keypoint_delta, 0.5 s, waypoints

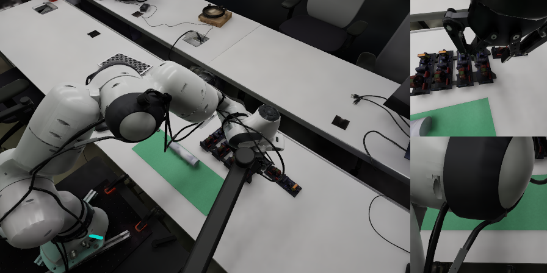R 204 878 467, 1 100 1, 60 1 -80, 70. Camera 977, 0 82 57, 100 0 0

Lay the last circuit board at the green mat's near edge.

R539499509579503507466494462
